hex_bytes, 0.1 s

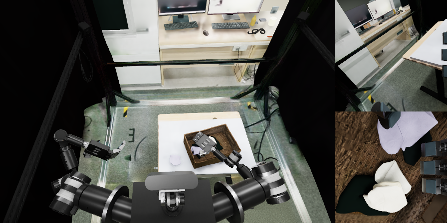R 243 1453 634, 25 97 5, 4 4 -100, 64, tips -109 -58 136, -123 -130 135, -99 -150 136, -75 -168 129. L -458 1184 569, -4 37 93, 100 -1 4, 114, tips -111 41 144, -161 174 130, -136 196 129, -109 215 122. Camera 1509, -2 82 57, 100 2 0

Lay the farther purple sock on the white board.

7E47F77FF7D27E28DA731800800800800800800800800800800800800800800800800800800000800800800800800800800800800800800800
